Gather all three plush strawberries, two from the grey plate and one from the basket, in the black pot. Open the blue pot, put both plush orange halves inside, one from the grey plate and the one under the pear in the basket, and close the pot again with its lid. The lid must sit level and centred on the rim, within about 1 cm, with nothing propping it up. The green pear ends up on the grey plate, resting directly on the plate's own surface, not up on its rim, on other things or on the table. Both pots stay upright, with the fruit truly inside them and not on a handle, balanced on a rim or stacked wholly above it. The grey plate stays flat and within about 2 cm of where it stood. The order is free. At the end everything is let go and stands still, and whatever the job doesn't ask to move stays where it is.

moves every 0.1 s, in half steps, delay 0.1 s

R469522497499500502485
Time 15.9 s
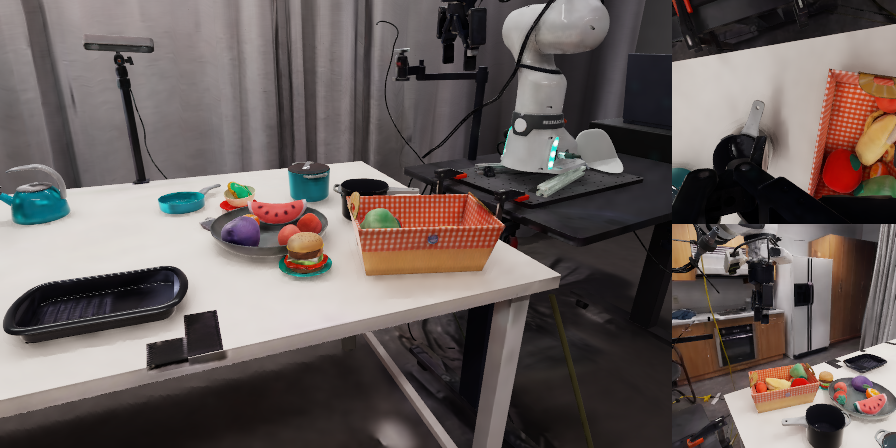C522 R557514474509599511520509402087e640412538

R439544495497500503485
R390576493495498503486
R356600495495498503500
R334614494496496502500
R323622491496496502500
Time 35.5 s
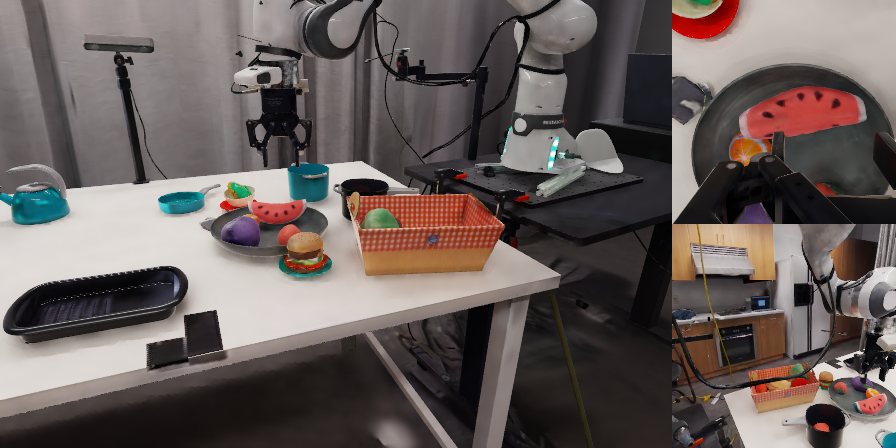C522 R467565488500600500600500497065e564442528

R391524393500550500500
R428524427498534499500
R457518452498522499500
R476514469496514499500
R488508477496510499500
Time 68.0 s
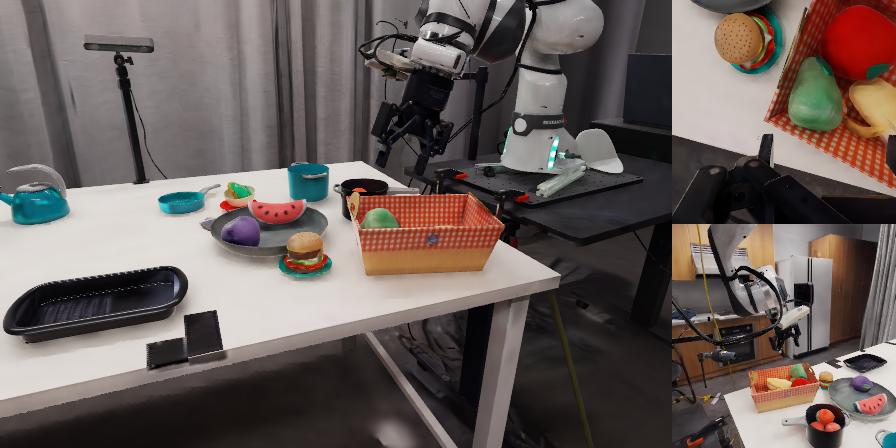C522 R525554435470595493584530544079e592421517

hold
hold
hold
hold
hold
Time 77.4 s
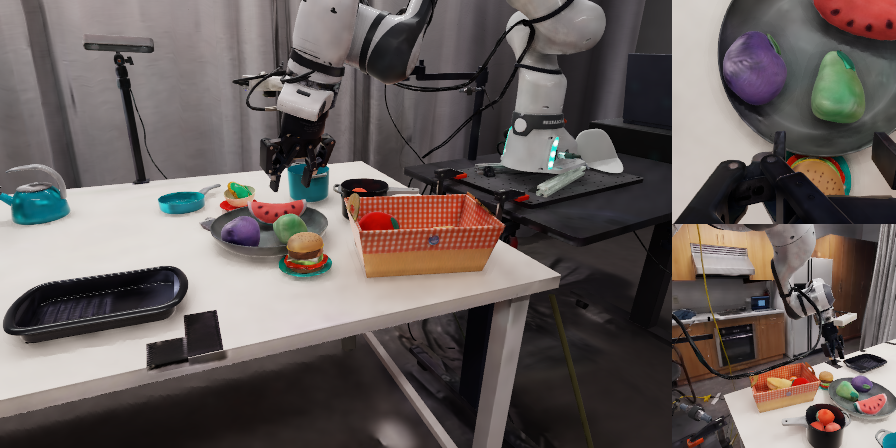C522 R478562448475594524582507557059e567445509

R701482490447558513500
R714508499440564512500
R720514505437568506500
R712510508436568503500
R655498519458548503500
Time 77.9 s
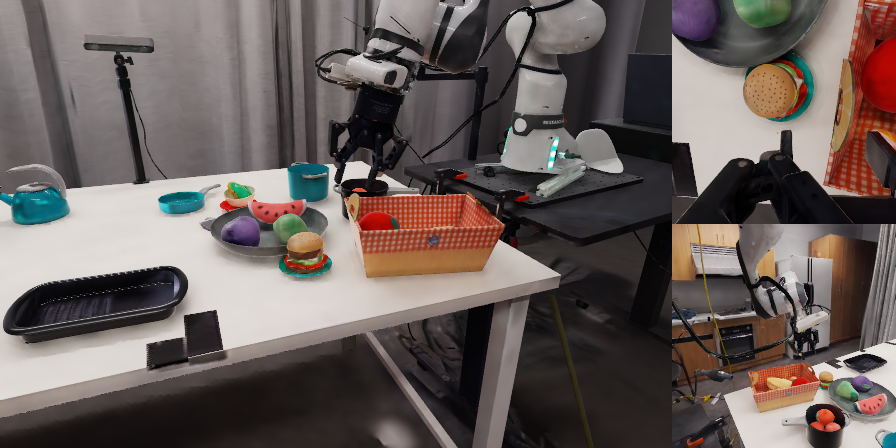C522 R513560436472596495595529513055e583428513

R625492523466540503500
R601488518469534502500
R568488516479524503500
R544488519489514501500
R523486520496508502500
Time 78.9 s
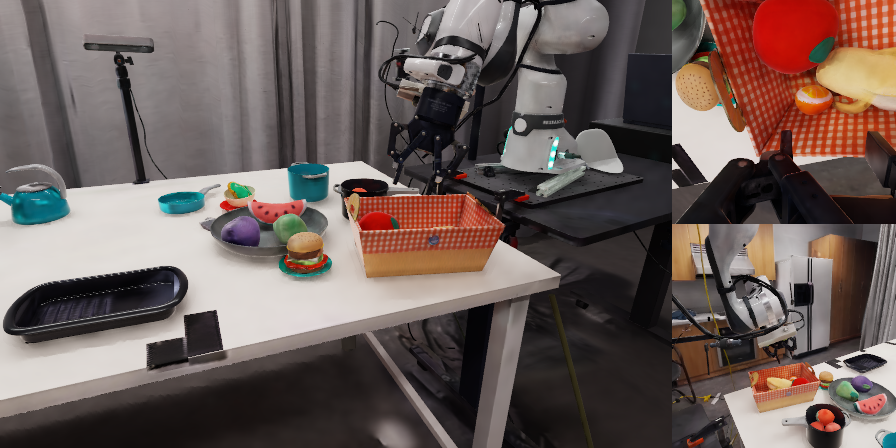C522 R531561437469593482595529487055e593422514

R503494505
hold
hold
R498504499
R498504499
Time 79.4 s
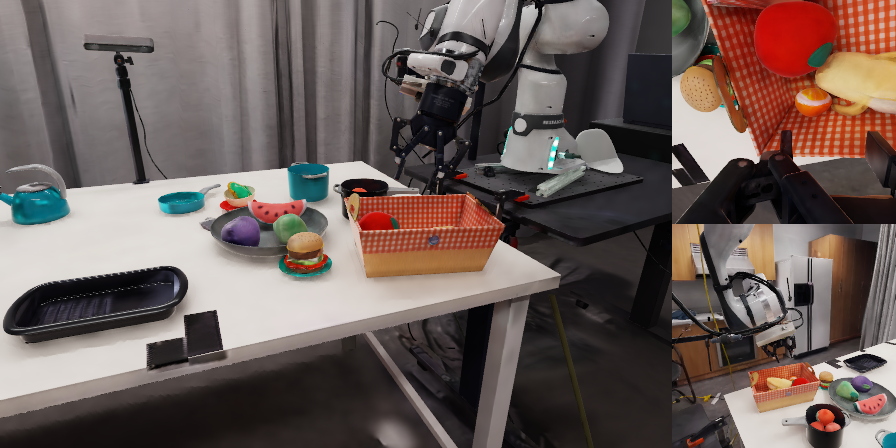C522 R532560439468593482594530487055e595420515

R498504499
R498504499
R498504499
R498504499
R498504499
R500504497
R500504497
R500504497
R498502496
R497502497
R497500497
R495500496
R495498496
R485534484501496496500
R474568475501490490500
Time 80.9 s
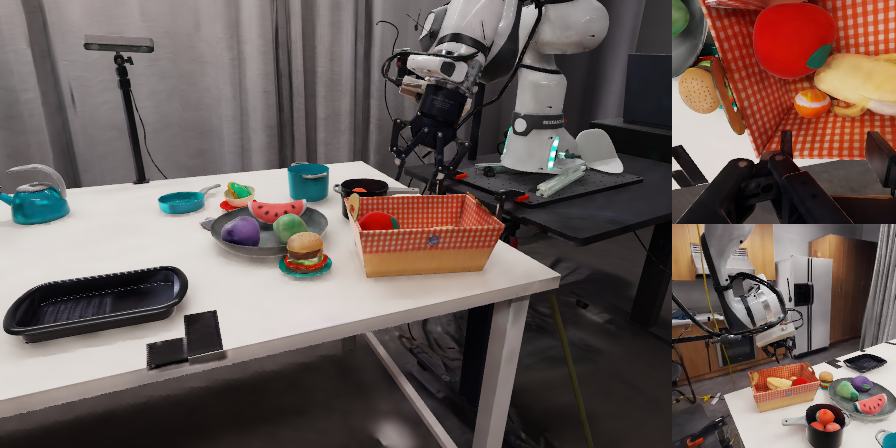C522 R532560438468593482595530487055e592423514

R462610467502490491500
R453642465501492493500
R455638467500494494500
R463626466
R469600465
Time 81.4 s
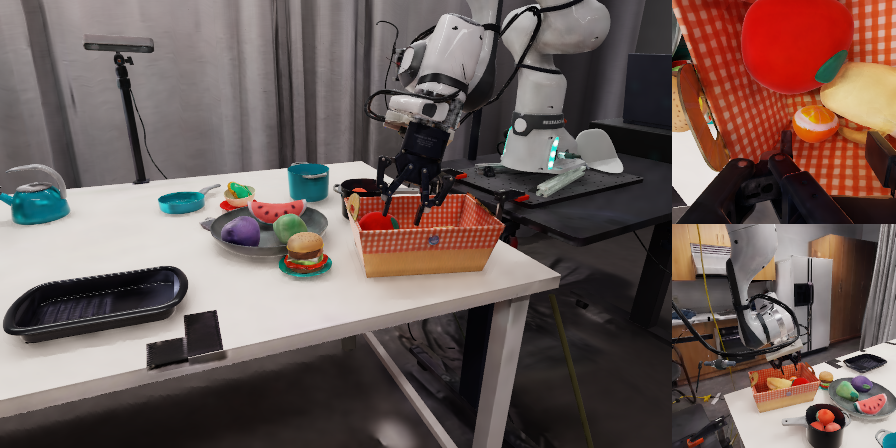C522 R527578436473595483596526491055e582432507

R471578467
R480548475
R489532488
R495516493
R497504495
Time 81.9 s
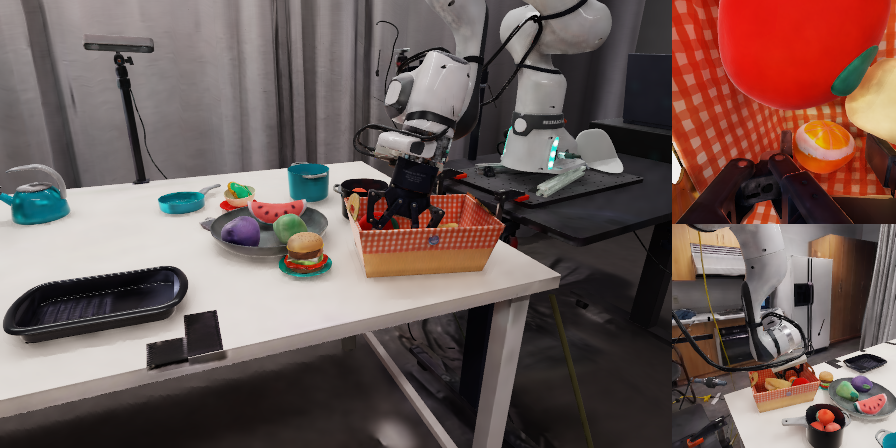C522 R523590432473595483596526492055e575442499

R497498495
R498498496
R501500498499500502460
R503502500500500500460
R502502501500500500460
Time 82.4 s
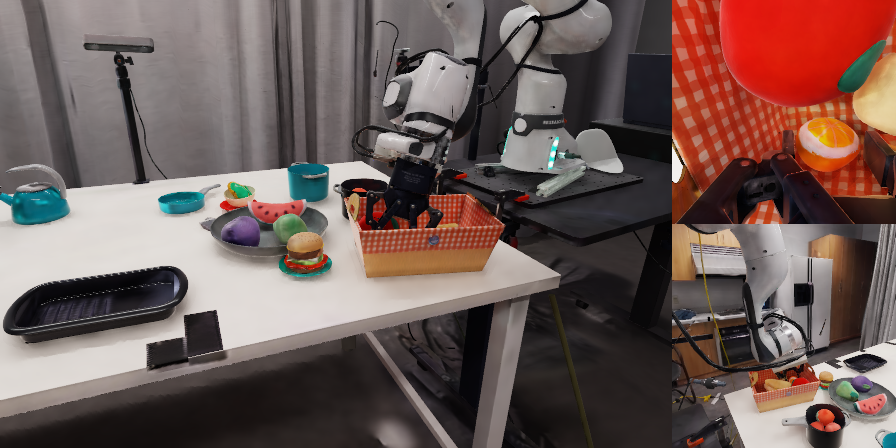C522 R523590431473595482596526491048e575443499

R500502500500500500460
R500502500500500500465
R500500500500500500465
R508476507500500500465
R515450510
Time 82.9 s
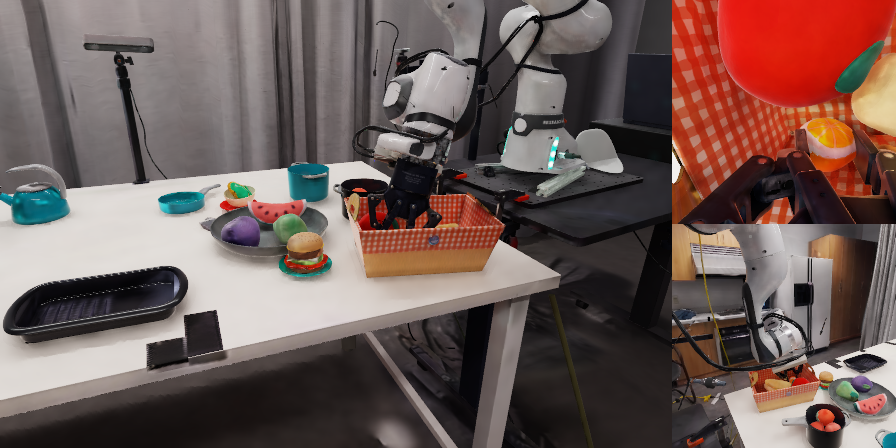C522 R523590431473595482596526491036e576442499

R528404519
R542364531
R550326556
R554306581507500501490
R530332631514500496490
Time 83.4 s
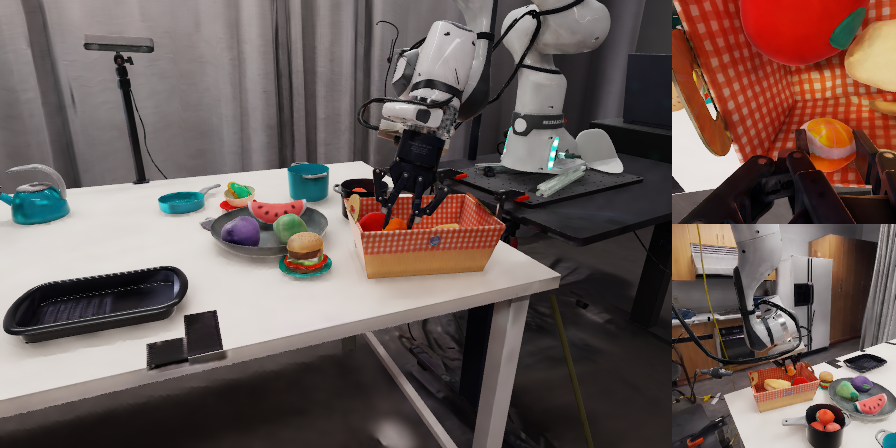C522 R525574429473594477596525489036e580433507

R504368677519498493490
R471430709522496490490
R447476718522496487490
R437508712519496484490
R434520694516496482490
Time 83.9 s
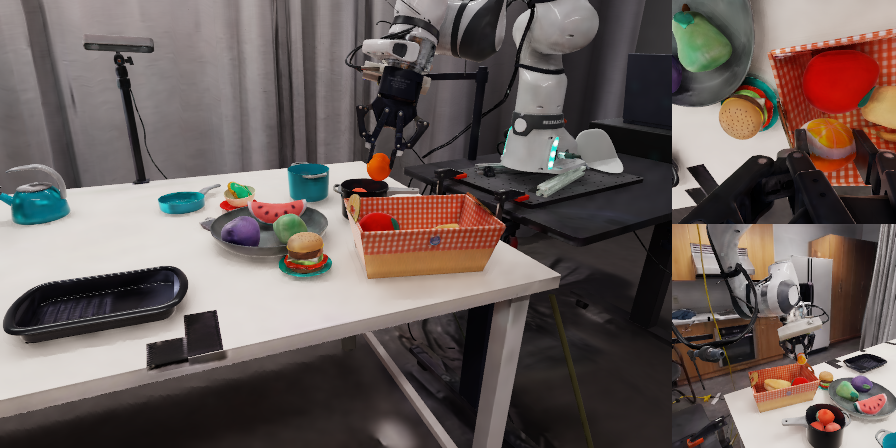C522 R517554456477596484597522489035e595419525

R433520680513494482490
R430520667511494481490
R424522659510494479490
R418524657510494479490
R418530657508496478490
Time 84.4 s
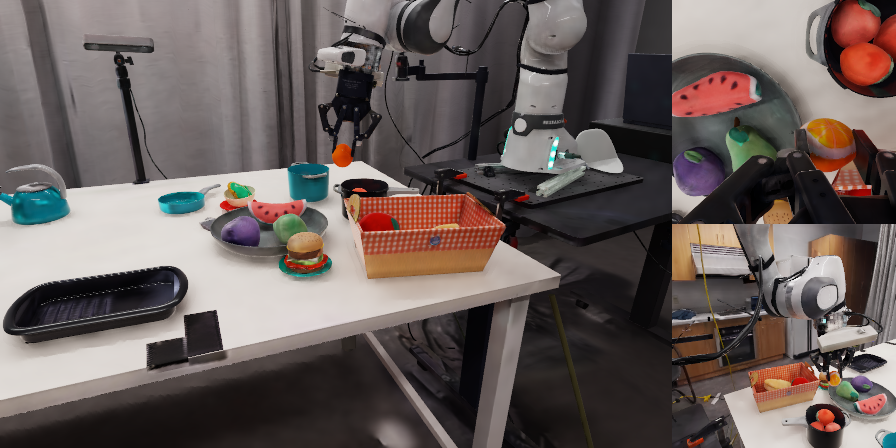C522 R499558495485599494599514491035e589420535

R420536655507496480490
R422542655505494478490
R425546657507494480490
R439544632506492481490
R450538607504492483490
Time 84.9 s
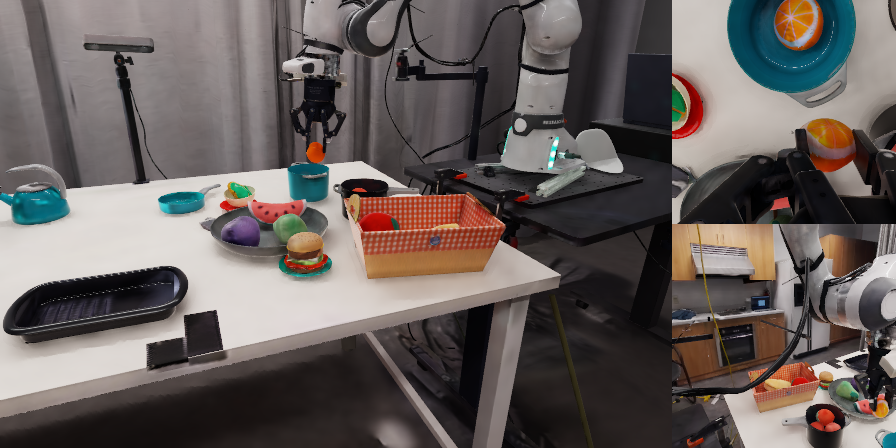C522 R486563523493600499599506491035e580426544

R472526557500492487490
R488512524501494490490
R500502503501494493490
R508496497501494493490
R511494496500494494490
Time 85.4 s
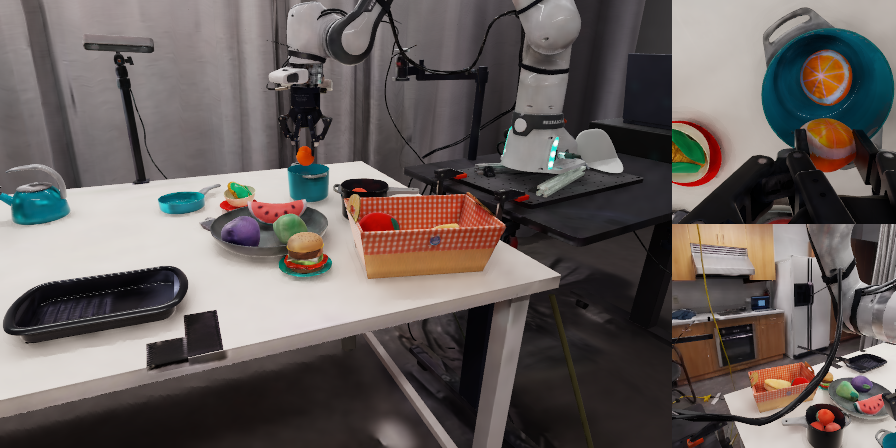C522 R479568534497600500600503491035e574432549

R512496495500494494490
R510496495500494494490
R508496497
R504496498
hold
